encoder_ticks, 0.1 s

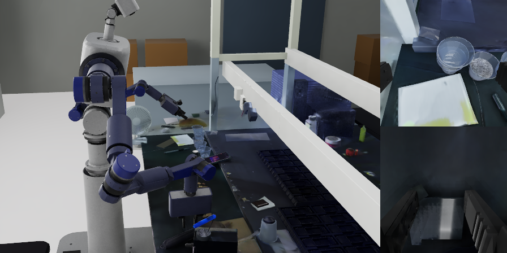R joints -79 24 66 -120 66 77 -58, 297 -424 -10, 0 19 -98, 100 6 1, 34. L joints 95 88 -75 -129 14 61 -15, 378 424 130, 78 -1 -62, 0 -100 2, 82. Camera 122 -1766 869, 12 93 -34, 99 -13 0
1152,2326,2800,687,2798,2921,1387,34,3133,3048,1196,583,2207,2747,1877,82

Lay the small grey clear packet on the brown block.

1167,2324,2802,644,2802,2950,1429,28,3133,3048,1196,583,2207,2747,1877,81
